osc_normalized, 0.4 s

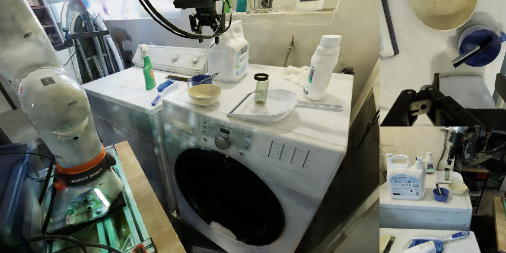R 542 167 222, 18 10 -98, -39 92 2, 73. Camera 81 -486 357, 39 74 -56, 86 -50 -7

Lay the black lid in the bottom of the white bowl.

[0.099, -0.278, -0.037, -0.019, 0.029, -0.059, -0.65]
